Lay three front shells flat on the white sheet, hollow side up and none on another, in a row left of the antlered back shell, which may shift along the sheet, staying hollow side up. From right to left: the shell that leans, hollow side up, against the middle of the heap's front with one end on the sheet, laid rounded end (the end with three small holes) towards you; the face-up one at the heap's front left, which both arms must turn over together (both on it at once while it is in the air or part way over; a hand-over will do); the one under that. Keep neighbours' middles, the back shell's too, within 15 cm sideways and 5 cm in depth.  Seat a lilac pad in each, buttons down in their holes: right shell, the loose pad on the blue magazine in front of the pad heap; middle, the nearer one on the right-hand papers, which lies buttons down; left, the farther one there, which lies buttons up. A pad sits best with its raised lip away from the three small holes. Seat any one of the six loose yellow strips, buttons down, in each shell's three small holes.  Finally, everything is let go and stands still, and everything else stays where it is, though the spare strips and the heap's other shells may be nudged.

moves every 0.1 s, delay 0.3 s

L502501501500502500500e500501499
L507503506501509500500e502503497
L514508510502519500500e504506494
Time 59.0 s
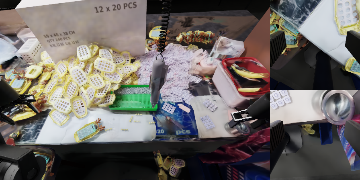C555 R601627294501600495600499494074e624594241 L387616299495599491577509563075e409592257

L522512513503527500500e505510490
L531515514503533500500e506512488
L540518513503537499500e507514485
L548521510503541498500e508515483
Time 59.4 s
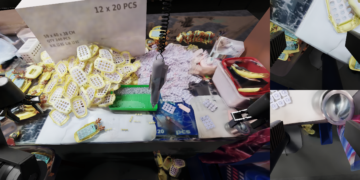C555 R601627294501600495600499495074e624594241 L393619302494600495591508540075e410594254

L554522506503543498500e509515482
L559522501503543497500e509514481
L562521496503542496500e509513482
L561519491503539496500e509512483
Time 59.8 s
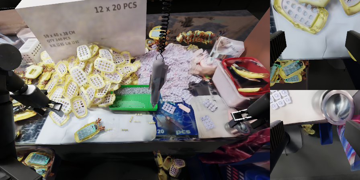C555 R601627294501600495600499495074e624594241 L416629307497600504595504470075e413600247

L557516488502534496500e508510484
L548512487502528496500e507507487
L536508488502521497500e506506490
L522504492501511498500e504503494
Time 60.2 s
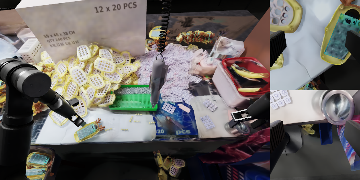C555 R601627294501600495600499495074e624594241 L438636303506600506568501427075e416605241

L509501497500504499500e501501499
L502499500
L501498502
L501498502
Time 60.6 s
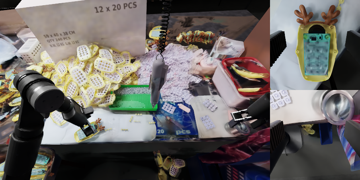C555 R601627294501600495600499495074e624594241 L448639299510599506552499414075e418607237

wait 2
L499509501e497503496
L498526502e492509489
L497529500e490510487
L497515498e494506493
L498503499
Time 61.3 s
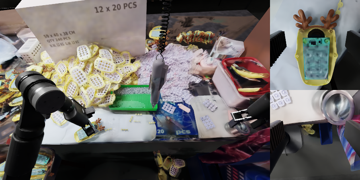C555 R601627294501600495600499495074e624594241 L449643301511599507551500414075e417607236

hold
hold
hold
L502500499e501501499
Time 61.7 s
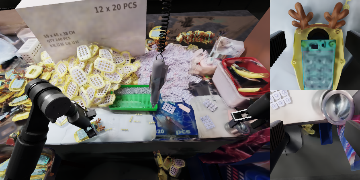C555 R601627294501600495600499495074e624594241 L448647300510599506551500414075e415609234

L504501498e502501498
L504501498e502501498
L502500499e501501498
hold
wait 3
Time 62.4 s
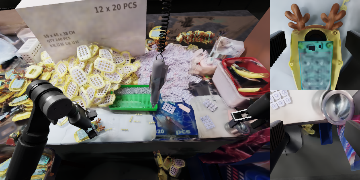C555 R601627294501600495600499495074e624594241 L449647300510599506551500414074e415609234

L500500500500499500494
L500500500500500500494
L501500500500500500488
L500500500500499500488
L500500500500500500488
L500500500500500500488
L500500500500500500494
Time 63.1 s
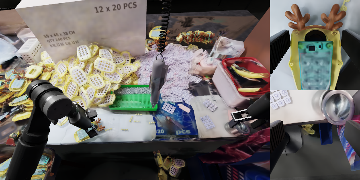C555 R601627294501600495600499495074e624594241 L449647300510599506552500414062e416609234

L500500500500500500494
L500500500500500500494
L500500500500500500504
hold
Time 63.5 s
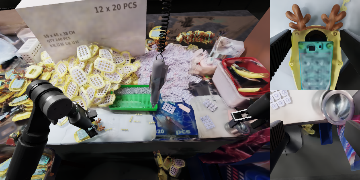C555 R601627294501600495600499495074e624594241 L449647300510599506552500414062e416609234

hold
L500500500500499500500e500500500
L501500503500495500500e501499501
L502500506500489500500e502498503
L502500508499485500500e503497504
L503500510499482501500e505495506
L504500512500479501500e505495507
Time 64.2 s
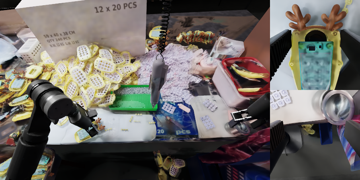C555 R601627294501600495600499495074e624594241 L449647301510599507559500419062e416609234

L504499513500478500500e505494507
L504499513500477500500e506494507
L500500500500500500500
L500500500500500500500
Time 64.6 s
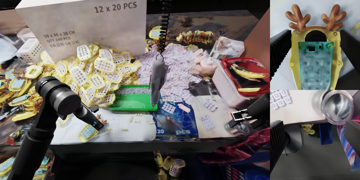C555 R601627294501600495600499495074e624594241 L450647304507599508576500436062e417608236

L499501503500490500500
hold
hold
hold
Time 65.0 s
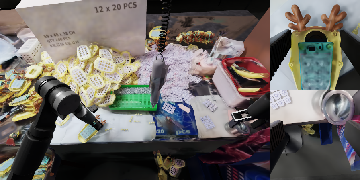C555 R601627294501600495600499495074e624594241 L450647304507599508579499439062e418607236

hold
L500500501500499500500
L500500502500497500500
L501499502500496500500e486498509
L501499502500497500500e481498512
L496499504500498501500
L498499503500496501500
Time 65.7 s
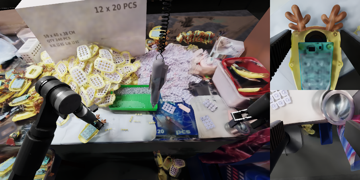C555 R601627294501600495600499495074e624594241 L451648304507599507582498443062e417607237

L500499503500496500500e486497509
L501499503500497500500e481496511
L496499505501497502500
L499499503500497501500
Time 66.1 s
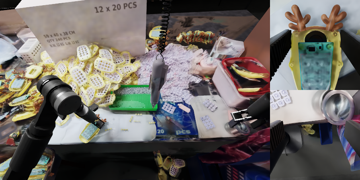C555 R601627294501600495600499495074e624594241 L452647305507599507585498447062e413607239

L500499502500497500500e488497508
L500499503500496500500e484496509
L497499504500497501500
L499499503500497500500
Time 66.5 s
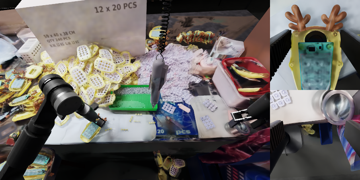C555 R601627294501600495600499495074e624594241 L451647306506600508587498451062e409606242

L500500503501496500500
L501500503500496500500e488496507
L501500502500496500500e486495510
L496499505501497501500
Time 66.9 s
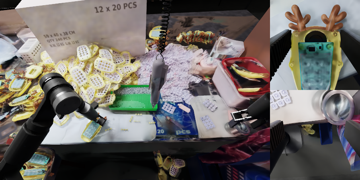C555 R601627294501600495600499495074e624594241 L450647307505599509590500456062e406604245

L499500503500497500500
L500500503500496500500
L501500502500496500500e492495507
Le488494508
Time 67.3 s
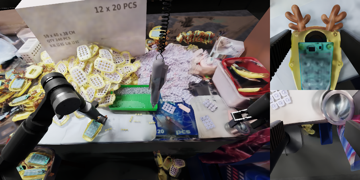C555 R601627294501600495600499495074e624594241 L451647308505600509592499461062e403603247

L497499504500498501500
L499499504500496501500
L500500503500496500500
L501500502500497500500e493496505
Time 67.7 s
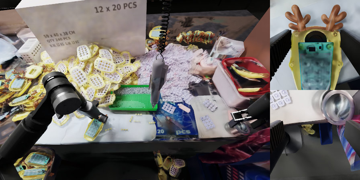C555 R601627294501600495600499495074e624594241 L451647309504600509594499465062e402602249

L500500502500496500500e491495506
L497499504501497501500
L499500503501497500500
L501500503500496500500
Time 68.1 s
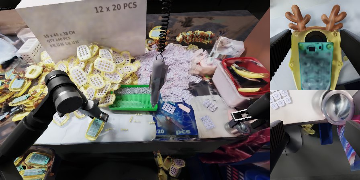C555 R601627294501600495600499495074e624594241 L452647310504600509596499471062e401601250

L501500503500496500500e496495506
L501500502500496500500e493495507
L498500503
L499500502500498500500
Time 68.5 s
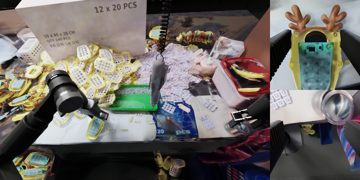C555 R601627294501600495600499495074e624594241 L452647311504599509597499476062e400600251

L500500502500496500500
L501500503500496500500
L501500503500497500500e495495506
L500500502500496500500e493494507
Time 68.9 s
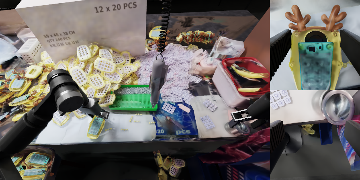C555 R601627294501600495600499495074e624594241 L452647311503599510598499480062e399599253

L498500503500496501500
L499500503500497501500
L500500503500497500500
L501499503500496500500
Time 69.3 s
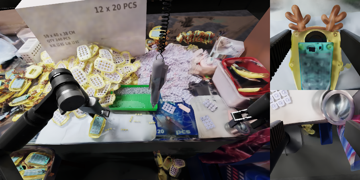C555 R601627294501600495600499495074e624594241 L452647312502600510599499486062e399598254

L501500503500496500500e496495505
Le493495505
L497500501
L499501500
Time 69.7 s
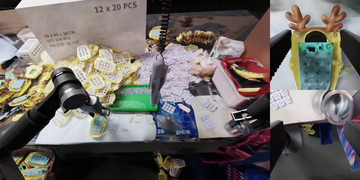C555 R601627294501600495600499495074e624594241 L453647313502600510600499492062e399597255

L499502500
L499503500
L499503500e493497503
L499503500e492497504
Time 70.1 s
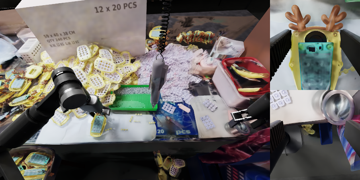C555 R601627294501600495600499495074e624594241 L453647314502600510600499492062e398596256

L497503500
L500500500
L500500500
hold
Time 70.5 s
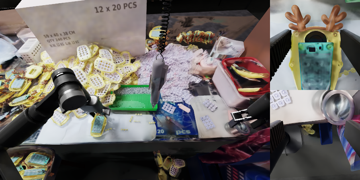C555 R601627294501600495600499495074e624594241 L452648314502599510600499492062e396595256

hold
L500501500500500500514
L500500500500500500514
L500500500500500500511
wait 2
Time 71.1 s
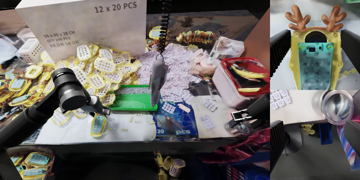C555 R601627294501600495600499495074e624594241 L452648314502599510600499492070e396595256

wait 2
L500491500
L500482500
L489472496
L478464491
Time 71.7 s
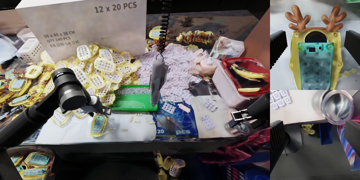C555 R601627294501600495600499495074e624594241 L452647313501600509600500492073e395595257

L485479496500476497500
L497495501500453495500
L504501498499473496500
L504500497500496499500
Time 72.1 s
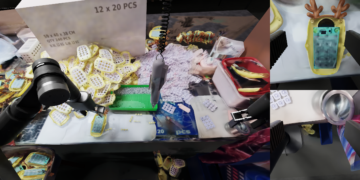C555 R601627294501600495600499495074e624594241 L446635312501599511600498509073e395594257

L501500499
hold
hold
hold
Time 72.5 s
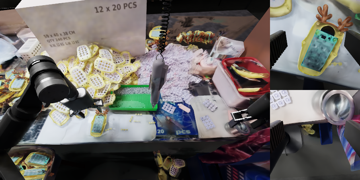C555 R601627294501600495600499495074e624594241 L446636312501599510594495532073e399596255

L488503504502497503500e489498502
L463510513507491511500e467495506
L443515516511488517500e452490507
L450512512509492514500e459491505
L475506505504498506500e480496501
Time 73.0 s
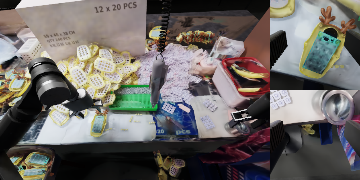C555 R601627294501600495600499495074e624594241 L437639314490598517591502542073e393595256

L493501501
hold
hold
hold
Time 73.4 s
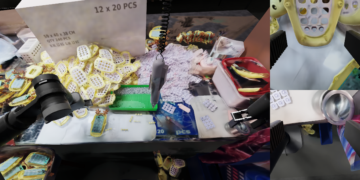C555 R601627294501600495600499495074e624594241 L428641317481596522589507546073e384593257

L497508501501499501500e499502498
L492523502502499503500e494508492
L490527501501499503500e493509490
L494515499e496505494
L498504499
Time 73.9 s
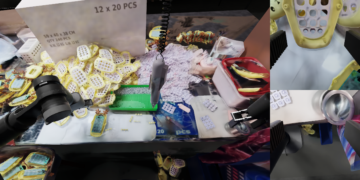C555 R601627294501600495600499495074e624594241 L427644318480595525588507547073e383594257

hold
hold
hold
L502499500e500500500
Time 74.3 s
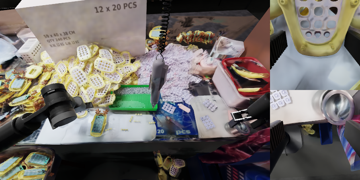C555 R601627294501600495600499495074e624594241 L426648318478595524588508547073e382596255

L504498500e502500501
L504497501e503500501
L502498501e501500500
hold
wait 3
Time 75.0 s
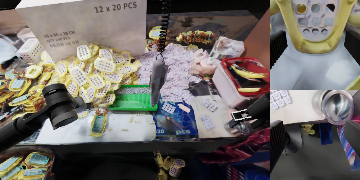C555 R601627294501600495600499495074e624594241 L426648318478595524588508547073e383596255

L500500500500500500494
L500500500500500500494
L500500500500500500488
L500500500500500500488
L500500500500501500488
L500500500500500500488
L500500500500500500488
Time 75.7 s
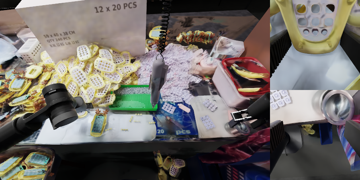C555 R601627294501600495600499495074e624594241 L427648318479595524588508547059e383596255

L500501500500500500494
L500501500500500500494
L505486492500500500494
L510472486500500500504
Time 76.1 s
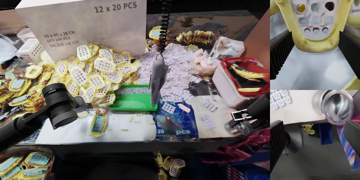C555 R601627294501600495600499495074e624594241 L427648318479595524588508547057e383596255

L515465475
L517463465e527511493
L512480479e521510492
L509497494
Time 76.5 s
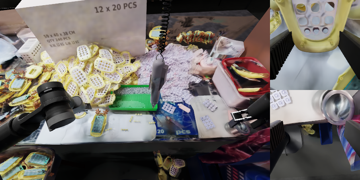C555 R601627294501600495600499495074e624594241 L429636310477594524587509548057e387596255

hold
hold
hold
L500503499498503500500e498500500
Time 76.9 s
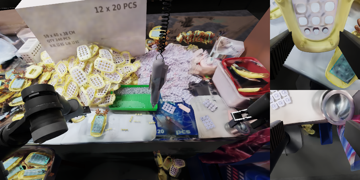C555 R601627294501600495600499495074e624594241 L432633306478595524588508547057e391597254

L498510496493509500500e492498501
L496519491486515499500e486496503
L494523488482519497500e482493504
L494521486481520495500e480492504
L495518485481519492500e480491505
L497513486483517490500e481491504
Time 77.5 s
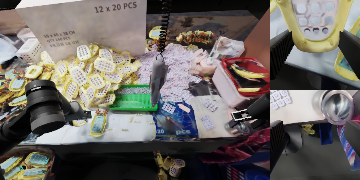C555 R601627294501600495600499495074e624594241 L431642300486599506597513518057e385596255

L498506490488513491500e485493503
L498502494493507494500e491495502
L498501499498502498500e496498501
hold
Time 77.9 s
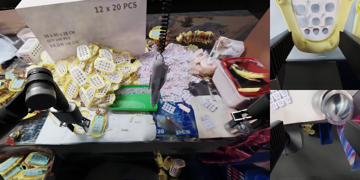C555 R601627294501600495600499495074e624594241 L431647294498599485600501492057e379593256

hold
hold
hold
hold
